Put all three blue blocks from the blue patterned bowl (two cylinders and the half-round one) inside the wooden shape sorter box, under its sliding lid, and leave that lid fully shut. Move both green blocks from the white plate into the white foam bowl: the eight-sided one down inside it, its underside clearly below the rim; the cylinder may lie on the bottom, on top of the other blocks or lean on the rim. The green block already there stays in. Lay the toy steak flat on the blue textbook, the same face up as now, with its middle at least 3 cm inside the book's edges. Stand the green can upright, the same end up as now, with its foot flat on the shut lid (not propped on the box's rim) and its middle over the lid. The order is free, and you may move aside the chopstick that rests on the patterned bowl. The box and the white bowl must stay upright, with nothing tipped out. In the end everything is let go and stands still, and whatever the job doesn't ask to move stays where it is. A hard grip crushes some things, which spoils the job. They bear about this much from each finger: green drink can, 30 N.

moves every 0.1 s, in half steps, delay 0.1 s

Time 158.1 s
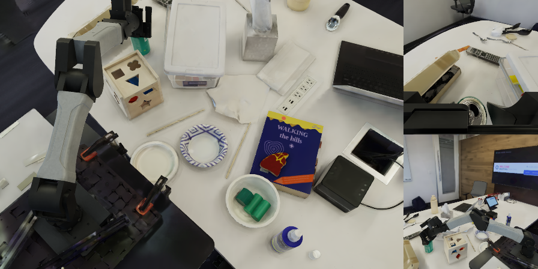C563 R440711463510557582599499488074

R499522477487500503500
R499522477487500503500
R499520480488500502500
R500514484491500502500
R500508490
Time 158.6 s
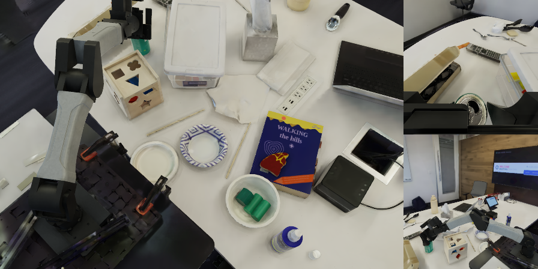C563 R439712461510560579599499488074

R499504493
hold
hold
hold
R500494503
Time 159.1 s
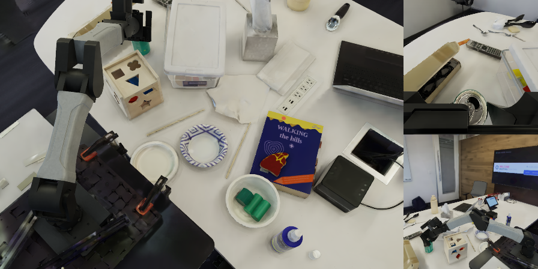C563 R439714460509562578599499489074

R499492506
R501490504
R501490504
R501492504
R501490504
R501490504
R501492504
R501492504
R501492504
R501492504
R499492506
R499492506502500499495
R501492504502500499495
R501492504502500499493
R503492503502500499493
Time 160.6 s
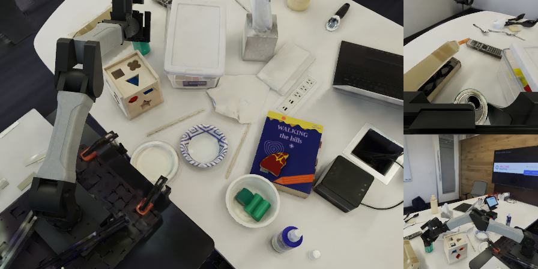C563 R439714460509563577599499489067

R501492504502500499495
R501492504502500499493
R501492504502500499495
R501492504502500499495
R503494503502502499507
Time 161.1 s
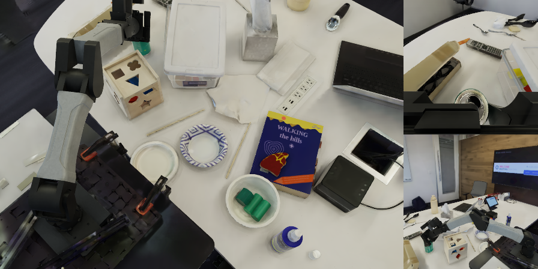C563 R439714460509562578599499489063

R501496502
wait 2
R502478496497500500500
R501458492496500501500
R499422483493500501500
R498384478491500502500
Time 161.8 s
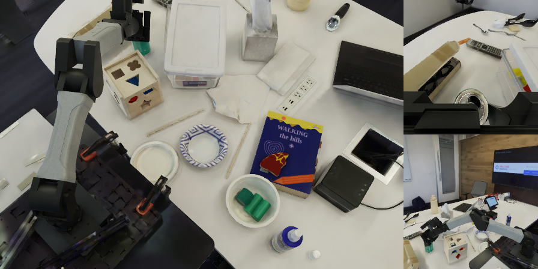C563 R439714459509564576599499489063

R498340478498502501500
R499318477503502500500
R498322460507504499500
R498346437504504499500
R496392403498506501500
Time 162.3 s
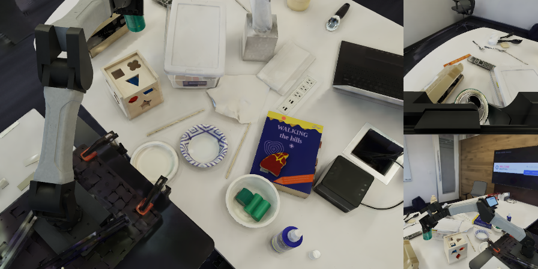C563 R439680457510559580599499489063

R499420388496506501500
R500452371496508501500
R505458370501508502500
R510468366506508501500
R516474368510510500500
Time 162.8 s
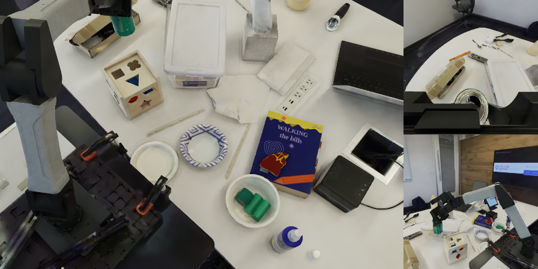C563 R436664432509563577599499489063

R519488371512510498500
R519504374513508497500
R517532401512508498500
R519554428510506500500
R516574469503504500500
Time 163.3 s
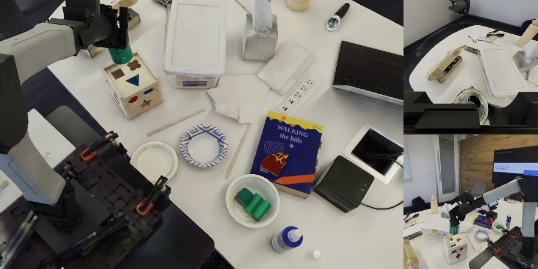C563 R437664405513561578599499484063

R514586491496504501500
R508560506
R507550505
R506540498
R505534496
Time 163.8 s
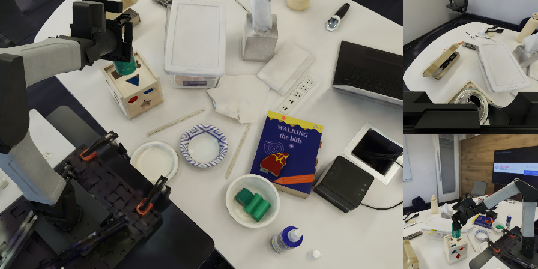C563 R439671403514561578598499483063

R505536493
R504538492
R502538490494502502500
R502530490494500502500
R503514495
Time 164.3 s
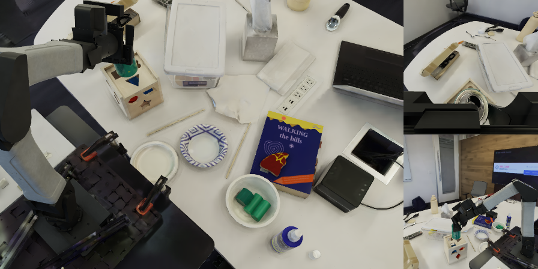C563 R439675402514562577598499482063

hold
R500494503
R497496503
R496498501
R496498501
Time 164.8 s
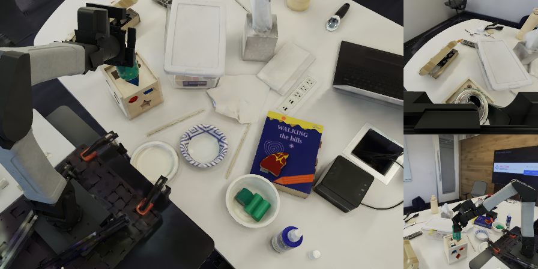C563 R440676402515562577598499482063

R496498501
R496498501
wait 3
R499508508502500499500
R500516516
R498530520
R498542517
R499528511
R499514508
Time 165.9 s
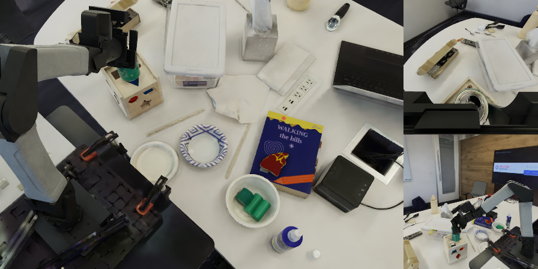C563 R440680404514563577598500482063

R499504506
R498504504
R498506501
R497508500
R499508498
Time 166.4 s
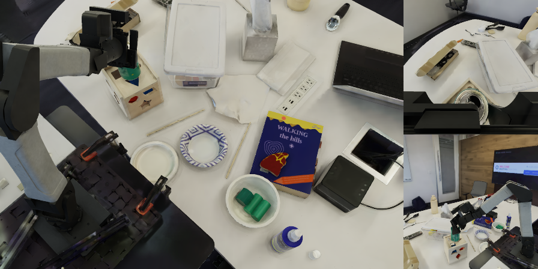C563 R440680405514561578598500482063

R500508497
R500506497
R502504499
hold
hold
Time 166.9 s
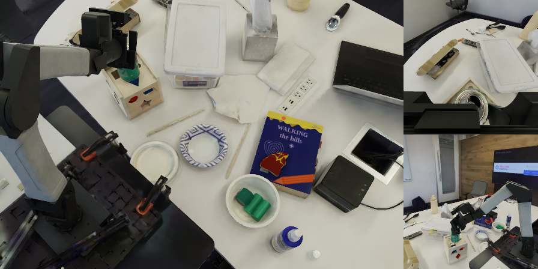C563 R439681405514562577599500483063

R502500499497502500514
R502500499497502500511
R502498499498502501508
hold
hold
hold
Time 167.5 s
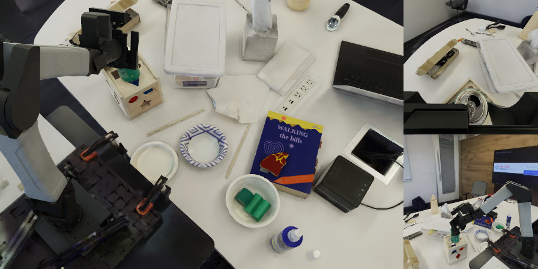C563 R439681405514562577598499482074

hold
R497484471496500501500
R490466444491500502500
R482444409488500502500
R479422386488500502500
R483406403500500500500
R486408426507500499500
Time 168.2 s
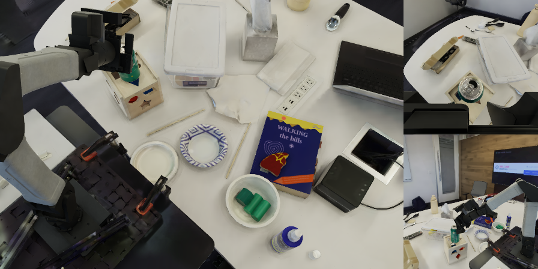C563 R437673394514564575598500482074

R491448451
R494486464
R494512471493500501500
R494516474491500502500
R495510478
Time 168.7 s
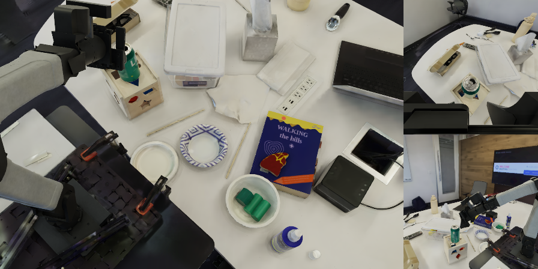C563 R436662389514561578598499482074

R498504481
R499502486
R500498490
R497494497
R498494501
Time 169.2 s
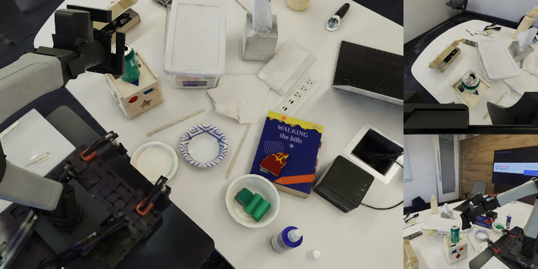C563 R436664387514563576598500482074

R498496501
hold
hold
hold
hold
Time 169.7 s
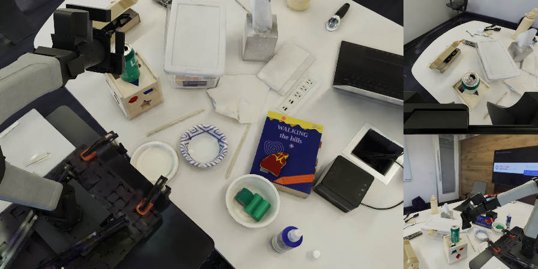C563 R436663387514563577598499482074

hold
hold
hold
hold
hold
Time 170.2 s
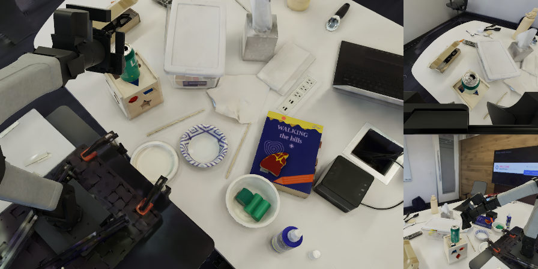C563 R436664387514563577598500482074

hold
hold
hold
hold
hold
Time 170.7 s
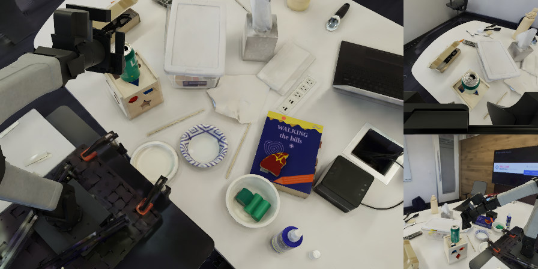C563 R436664387514563577598500482074

done
